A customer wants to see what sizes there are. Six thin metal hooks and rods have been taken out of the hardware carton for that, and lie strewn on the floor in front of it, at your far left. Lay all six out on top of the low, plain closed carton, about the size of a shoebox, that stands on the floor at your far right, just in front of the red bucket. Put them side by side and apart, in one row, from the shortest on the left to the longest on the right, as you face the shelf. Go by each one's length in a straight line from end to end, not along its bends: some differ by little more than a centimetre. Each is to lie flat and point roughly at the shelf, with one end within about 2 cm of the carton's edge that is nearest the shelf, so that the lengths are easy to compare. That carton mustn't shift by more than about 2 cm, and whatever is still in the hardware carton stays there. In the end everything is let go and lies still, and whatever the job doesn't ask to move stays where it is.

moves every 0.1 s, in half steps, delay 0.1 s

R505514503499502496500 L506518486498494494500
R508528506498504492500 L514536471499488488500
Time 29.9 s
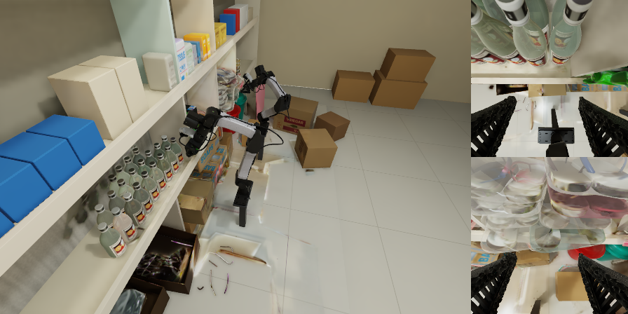C539 R513682683419553525527496596094 L440682487453587511526502596094

R518558513497506484500 L531576443499476475500
R526582517496510478500 L545598420499466469500
R537606518494510471495 L557616408501458466492
R544620514490510467495 L560620405501456466492
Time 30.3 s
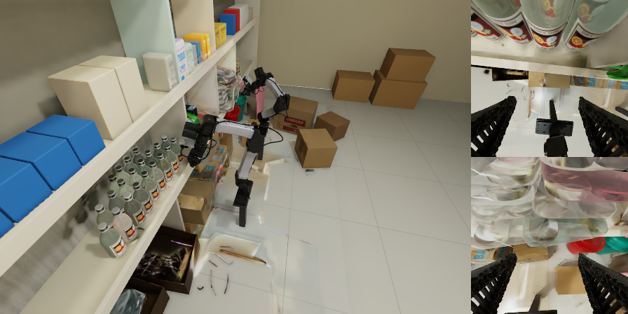C539 R515692686425561526531497595093 L446699476469595505510498599091

R548630513489508464494 L558624406501454468492
R548634509487506462500 L554626405504452470500
R547634503485504463495 L549628404504450472493
R548634501482502461500 L545632404505448474495
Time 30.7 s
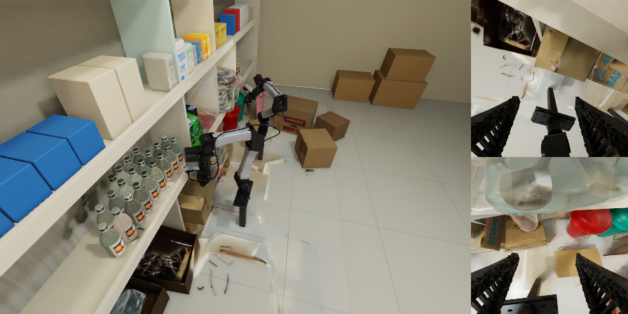C539 R522714688439576524535499593086 L456720461488599502482496598081

R546634499482500461494 L538640401505446476493
R544634500481498462495 L535642400505444480495
R539634497481496462493 L532640397502444487493
R537632498481496462500 L529640394501446489500
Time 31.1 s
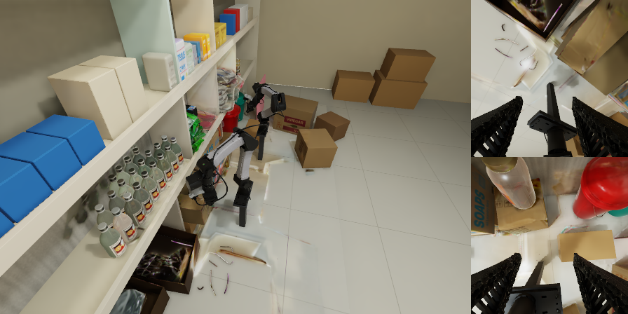C539 R528733687454588514536504593079 L463741447500600505457496590074

R529632494482492459493 L529640392498448494494
R524632491484490459495 L526642390495450497500
R514632490490488457492 L529644394491452498494
R508630493496492457494 L532644395490452501500
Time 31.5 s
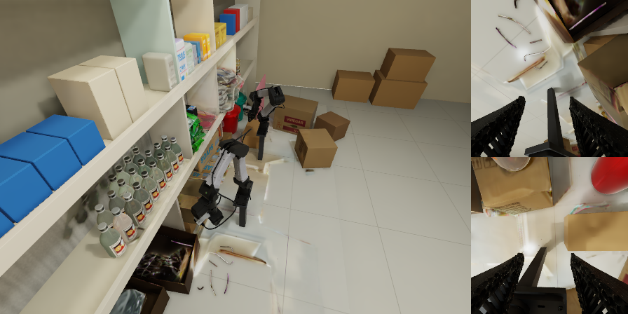C539 R534758683477597496531511594070 L469767429504600507431498572066

R496616499506494463493 L534642403488456501495
R489604505514496469495 L538638410486458502500
R483576513519500480495 L529608427486466502500
R480558516519504488500 L519582438487474504500
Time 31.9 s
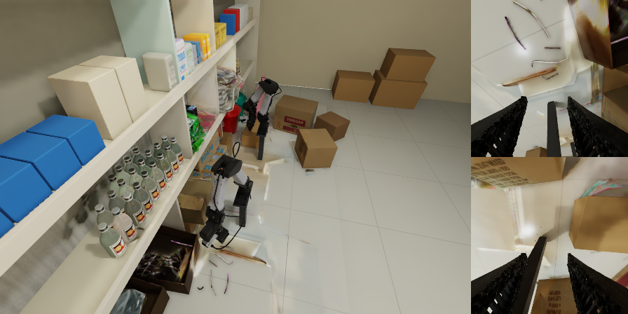C539 R533776679498600493523507597062 L476790417504600505417500556062

R486532517517508495500 L507542452488484503500
R495518510512508497500 L500518465490490503500
R505506503505508496500 L500504479494494502500
R512506497500506494500 L504502491
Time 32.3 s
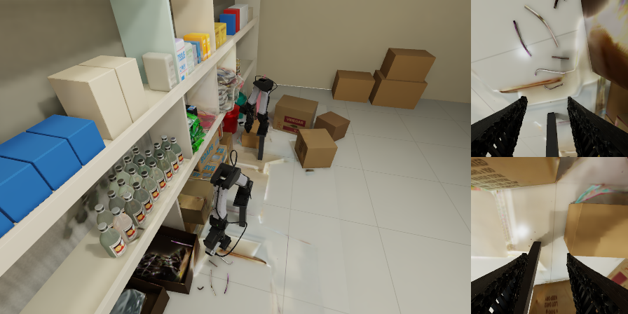C539 R529779682497600501525500597061 L477795412501600499414501551062

R516506489498504492500 L505502496
R518506489498504492500 L508502500503496497500
R516504489498502492500 L506502500
R514504490496502495500 L507502502
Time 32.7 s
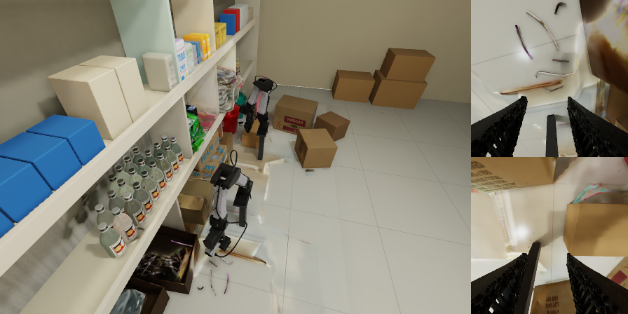C539 R530779682498600501526500596061 L476795410500600498414501551062

R508502493 L507504508505498496500
R508502493 L508504512505500496500
R507500494 L508502512
R505500494 L505500509
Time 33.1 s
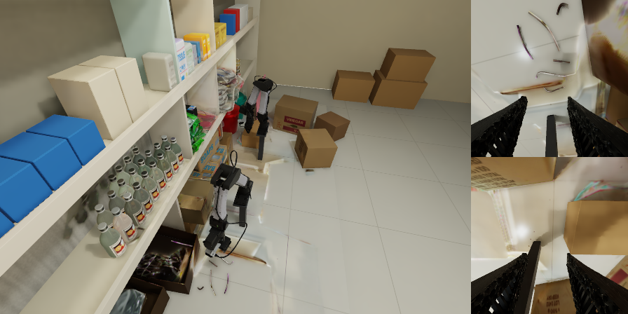C539 R531780682499600500527500596061 L477795410501600499413502550062

R505500496 L502500506
R503500497
hold
hold
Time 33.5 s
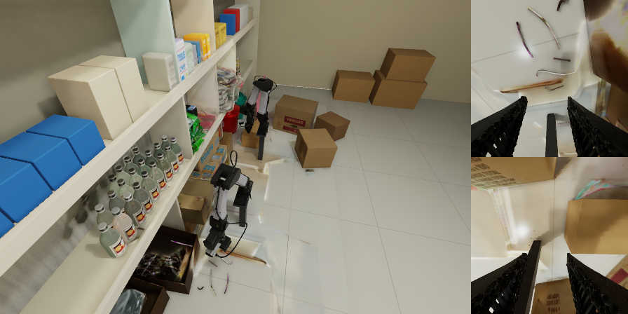C539 R531780681500600500527500596061 L477795411502600500413502550062

hold
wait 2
L494516485500490500500
L487532468500480500500
L473564435500446500500
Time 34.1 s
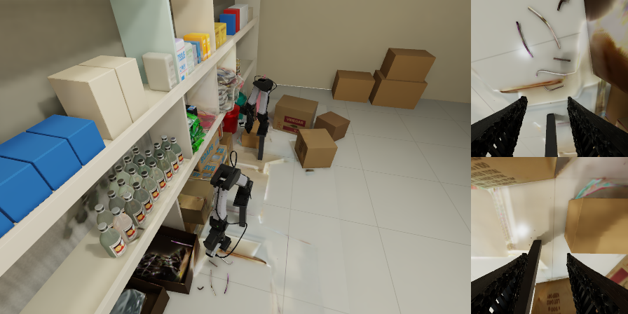C539 R531780681500600500527500596061 L477796410502600500412502548062

L464586411498416501500
L455604390498392501500
L456610386498378501500
L463612402501402502500
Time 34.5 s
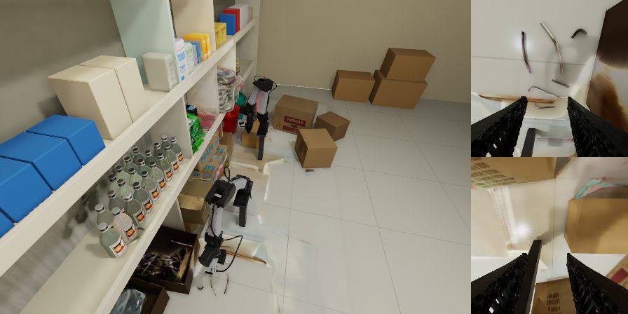C539 R531780681500600500527500596061 L470811395502600500401502514062

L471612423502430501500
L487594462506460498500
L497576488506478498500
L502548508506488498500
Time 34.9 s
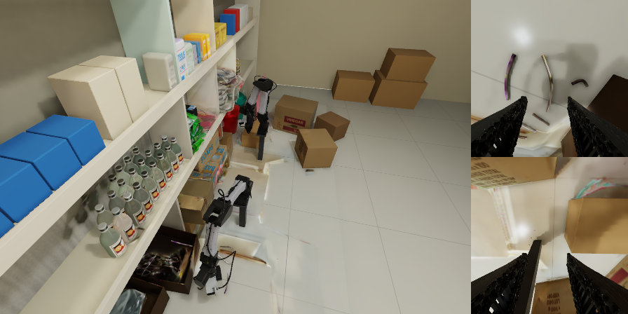C539 R531780681500600500527500596061 L465831382501600500402501479062

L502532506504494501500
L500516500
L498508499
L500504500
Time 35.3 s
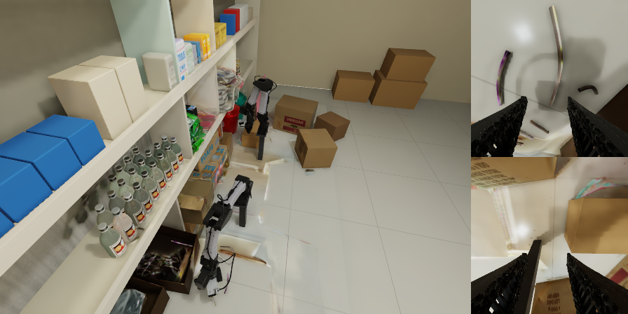C539 R531780681500600500527500596061 L465834383502600501403502478062

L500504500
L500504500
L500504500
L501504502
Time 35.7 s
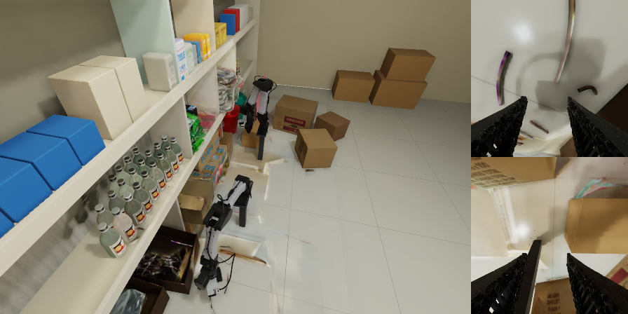C539 R531780681500600500527500596061 L465834382502600501403502477062

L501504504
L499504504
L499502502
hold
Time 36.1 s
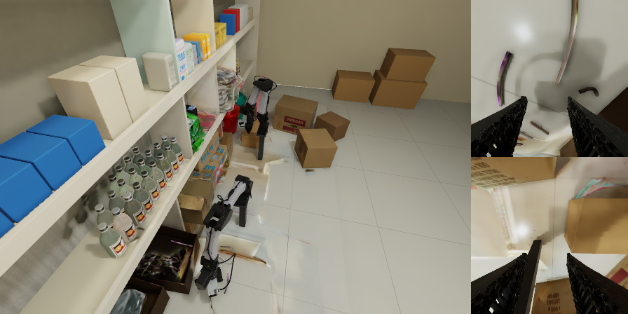C539 R531780681500600500527500596061 L466835383502600501403502477062

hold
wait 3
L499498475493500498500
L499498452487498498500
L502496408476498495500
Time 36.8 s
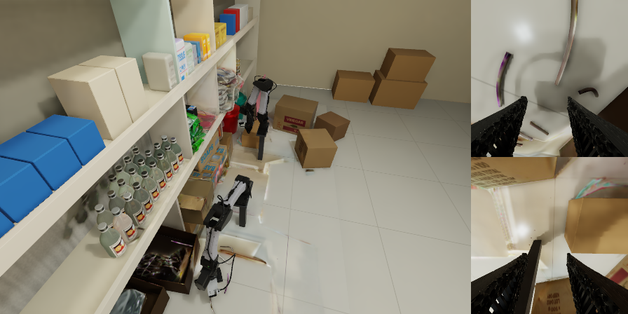C539 R531780681500600500527500596061 L465835381502600500403502477061

L508494379466498489500
L516496385471498488500
L521496408484500488500
L522504448494502487500
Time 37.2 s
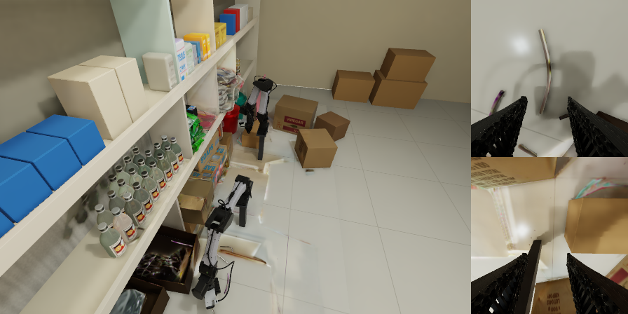C539 R531780681500600500527500596061 L463834363501599486404497474061

L522510475500504487500
L521512500502506487500
L518510505503506489500
L516504504499506490500
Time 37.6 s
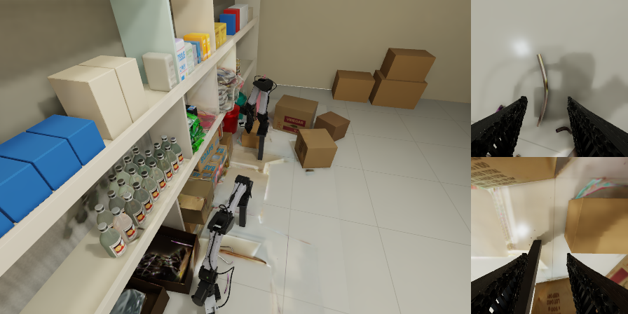C539 R531780681500600500527500596061 L464835358502599485404498473061

L513502496498504492500
L512500492496504493500
L512500492496504493500
L510500493496504493500
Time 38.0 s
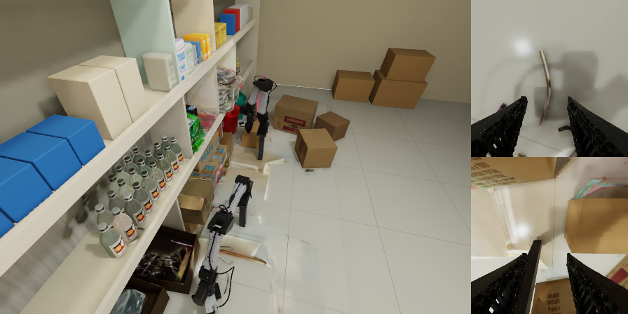C539 R531780681500600500527500596061 L465835359504599486403500474061

L507500494496504495500
L505500494
hold
hold
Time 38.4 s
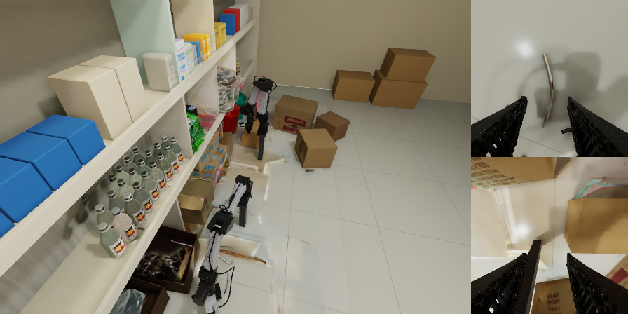C539 R531780681500600500527500596061 L466835359506599485403502475061

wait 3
L497510497
L496520495
L496522493
L495518491
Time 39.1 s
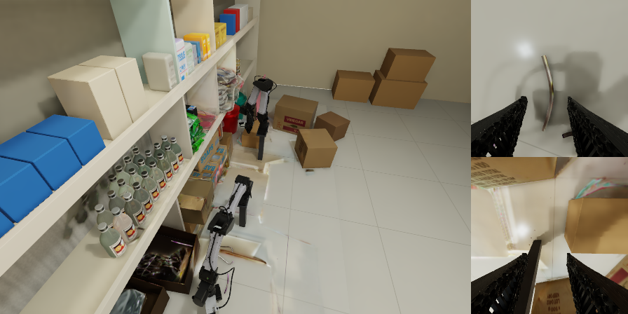C539 R531780681500600500527500596061 L466838357506599484403502476061

L497508497
L498504499
L499504504
L500506506
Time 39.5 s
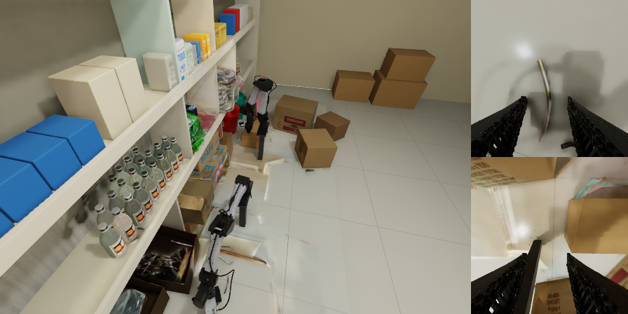C539 R531780681500600500527500596061 L465840356505598483403501476061

L500506508
L500506508
L500506508
L500508508
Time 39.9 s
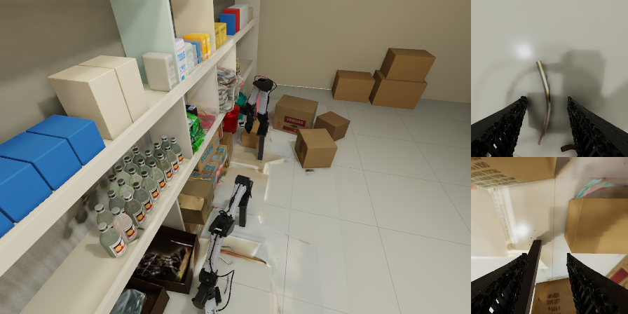C539 R531780681500600500527500596061 L465840356505598483403501476061

L501510510
L501508510
L501508512
L502508514
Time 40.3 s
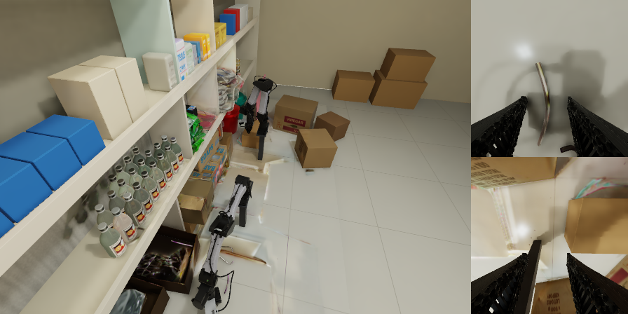C539 R531780681500600500527500596061 L465840355505598482403501476061

L502508514
L502508514
L502508514
L501508512
L501508512
L501508512
L501508512
L501508512
L501508512
L500502506
L498498501
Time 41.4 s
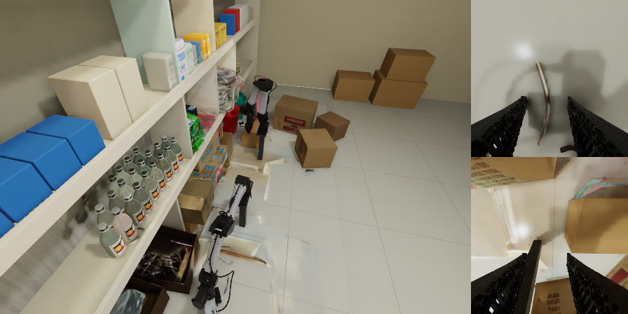C539 R531780681500600500527500596061 L465840355505598483403501476061

L498498501504500499489
L499498502502500501489
L501498502502500499460
L503498503502500499460
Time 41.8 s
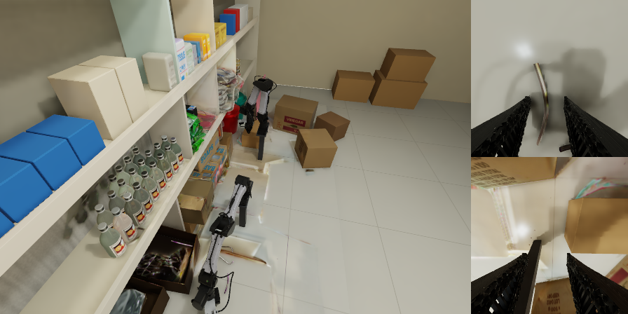C539 R531780681500600500527500596061 L465840355505599484403501476043

L502498501502500499465
L502500501500500500480
L502500501500500500480
L502500501500500500480
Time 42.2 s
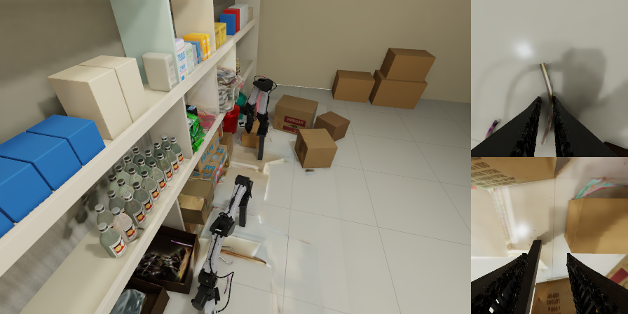C539 R531780681500600500527500596061 L465840355505599484403501476020

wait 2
L493460475492500502490
L482420447485500504490
L482396451485500504490
L481374449485502506490
L480352483483506507490
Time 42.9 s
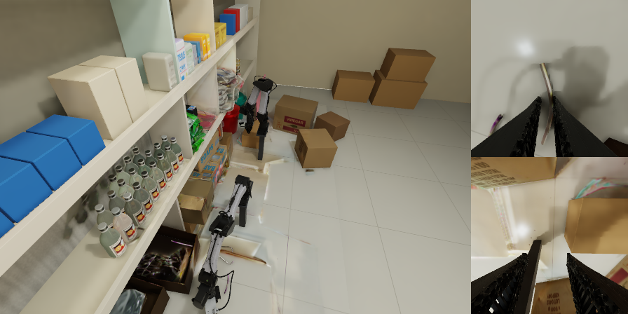C539 R531780681500600500527500596061 L467839359507599489403504476020

L475334501478510509490
L471332538474514512490
L460344543467518514490
L452356556465524516490
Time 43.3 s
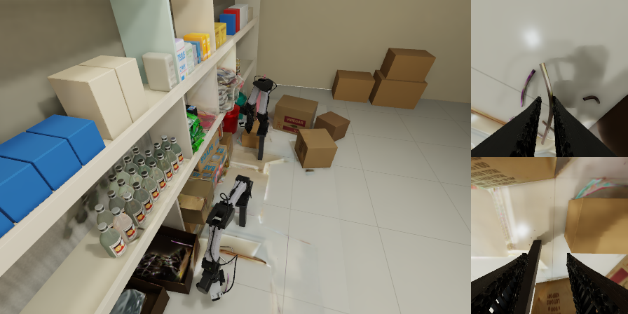C539 R531780681500600500527500596061 L473824381511599500403511479020

L448364563467526516490
L448358559465526516490
L449352554464524519490
L448350557464526521490
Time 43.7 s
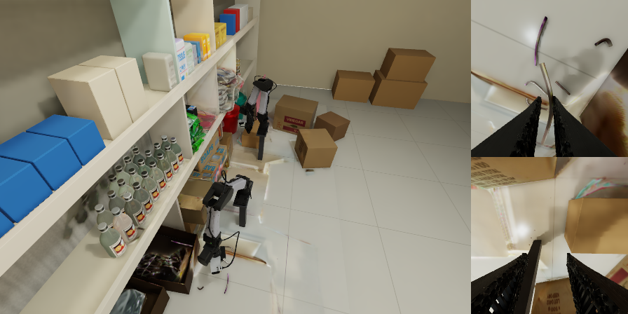C539 R531780681500600500527500596061 L474809407511599499401511491020

L450354563466526520490
L453362574470528519490
L458368585472528519490
L463376596476530517490
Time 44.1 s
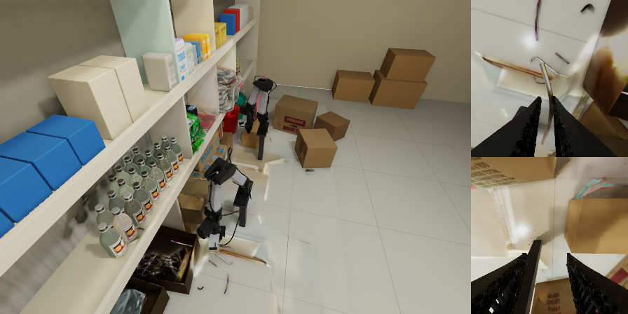C539 R531780681500600500527500596061 L472791427507600493401507507020

L471380608480530516490
L481388622485534513490
L491394634489536512490
L500406644490542509490
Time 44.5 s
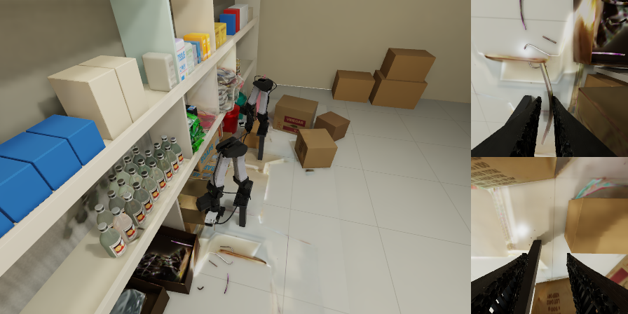C539 R531780681500600500527500596061 L469774449499599487405502530020

L510414649493546506490
L522428654495552504490
L531440656494554502490
L542458657494558502490
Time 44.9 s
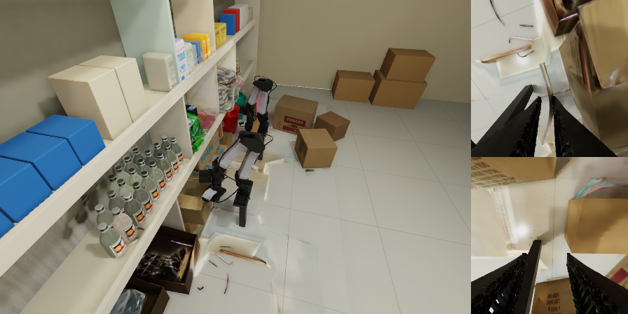C539 R531780681500600500527500596061 L469764473492599488420501559020

L542470657495560506490
L535482654500556513490
L524490662505554517490
L524510668509546518490
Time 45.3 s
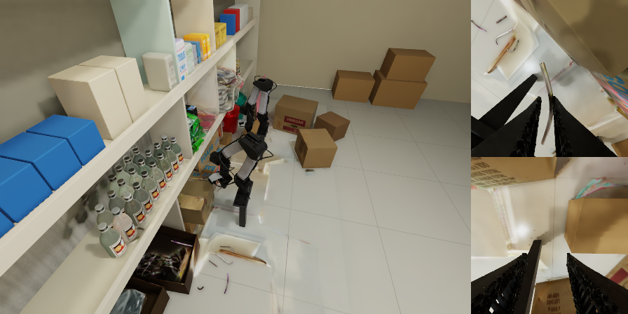C539 R531780681500600500527500596061 L483764500495599486459511591020

L522526681516544520490
L523548687525538520490
L527562694531534520490
L533578692534528517490
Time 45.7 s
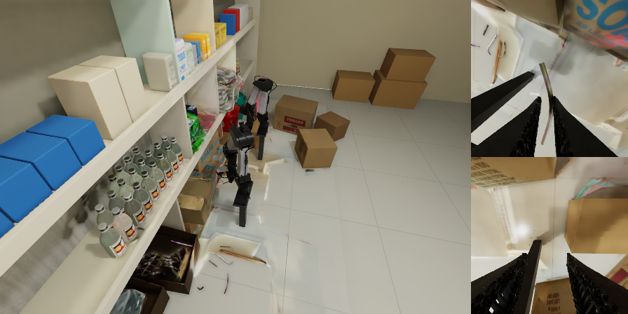C539 R531780681500600500527500596061 L491773517492598481485517597020

L538586693536526515490
L541596692537524512490
L547600688538524510490
L555604682536524508490
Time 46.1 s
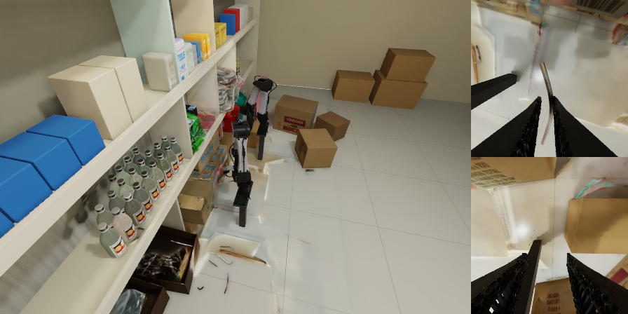C539 R531780681500600500527500596061 L500792536487598484503517599020

L561606674535524506490
L566610668533522505490
L568612661530522504490
L561610645528518504490
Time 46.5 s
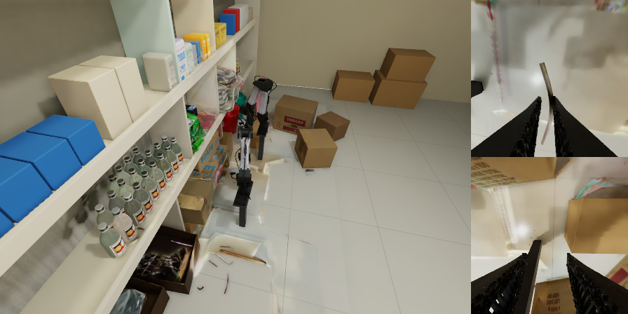C539 R531780681500600500527500596061 L511818556485598491518512598020

L552606629526516503490
L535578598522512504490
L520554577520508503490
L506524563520504503490
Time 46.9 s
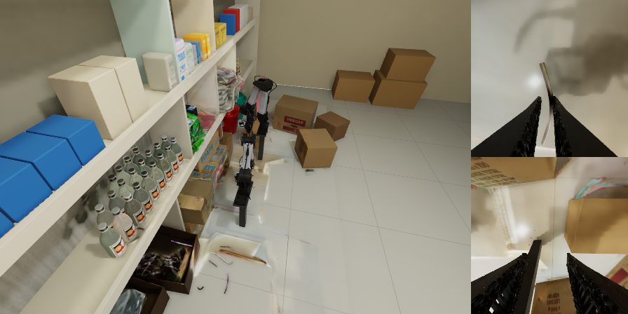C539 R531780681500600500527500596061 L517837564485599494524510597020

L498508563520502503490
L498494565521502502490
L503486566521504502490
L502480564521504502490
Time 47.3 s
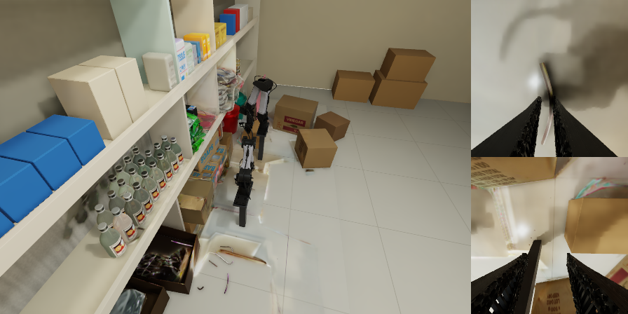C539 R531780681500600500527500596061 L517840564485599494524510597020

L501480562520504503490
L501480562520504503490
L501480560520504503490
L502480556518502503490
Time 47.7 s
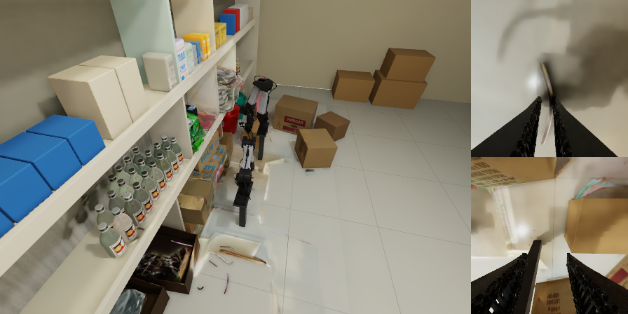C539 R531780681500600500527500596061 L517840567485599497525507597020

L502482543513502502490
L503482532509500502490
L503484524506500500490
L503486518
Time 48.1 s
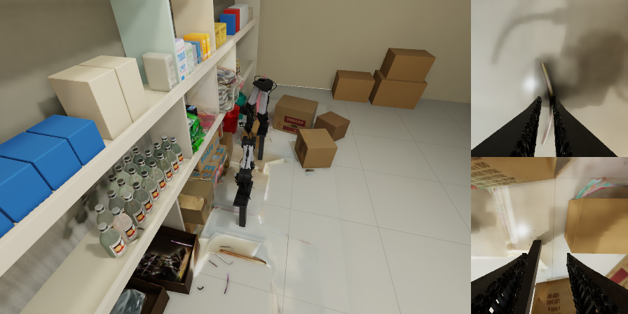C539 R531780681500600500527500596061 L516840570483599500525504597020

L504486515
L504486513
L503488512
L502494506
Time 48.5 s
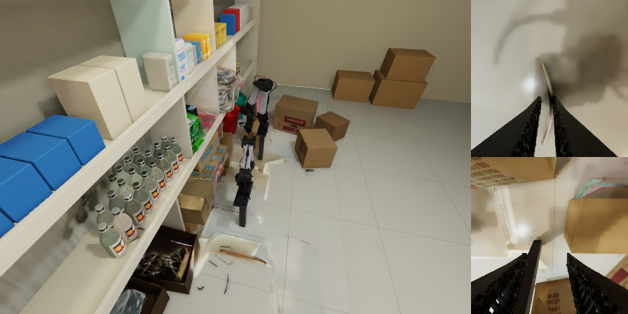C539 R531780681500600500527500596061 L517839572483599502525502597020

hold
L500504494
L500504494
L500504494
L500504494
L500504494
L500504494
L500504494
L500504494
L500504494
L500508494
L500514494
L500516494
L498518494
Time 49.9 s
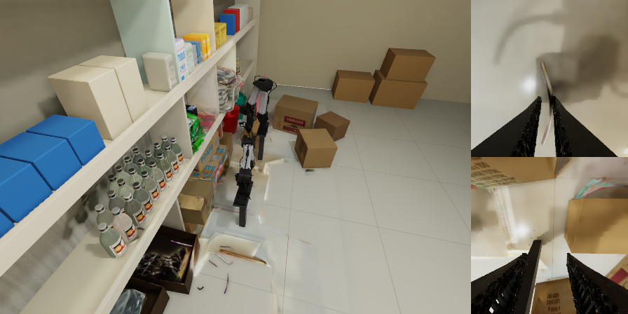C539 R531780681500600500527500596061 L517838573484599503525501597020

L500520492
L499522488
L500522485496500501521
L497524482496500501521
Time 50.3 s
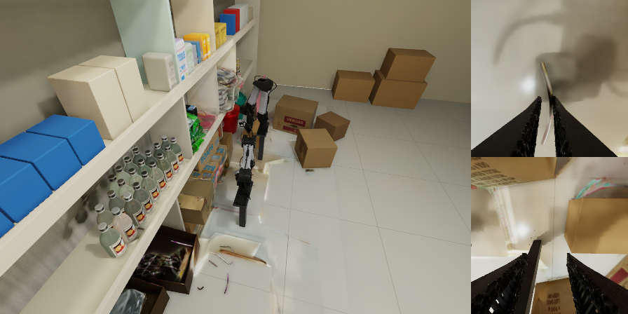C539 R531780681500600500527500596061 L517837575484599504525500597021

L500494508502500499518
L500464537510500499500
L501442533510500499500
L502420529510500499500
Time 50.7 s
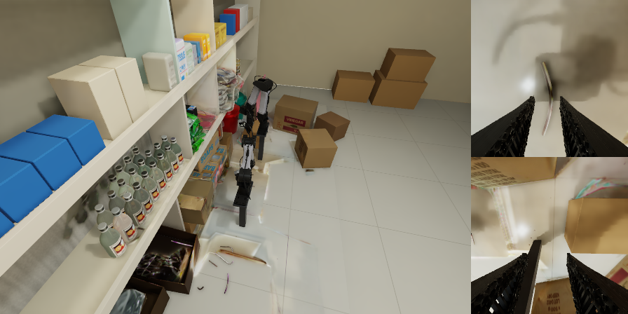C539 R531780681500600500527500596061 L517836576484599505525499597040

L485400484504502499500
L468396439496502501500
L445398391490502501500
L429402379492502500500
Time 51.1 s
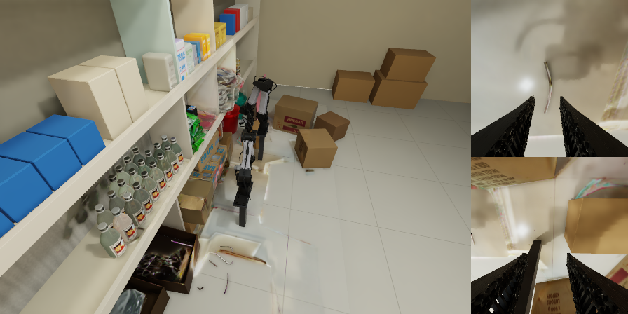C539 R531780681500600500527500596061 L516821572484598507525498597040

L425400378493504498500
L429398385497506497500
L434392396501508496505
L437388400503510495505
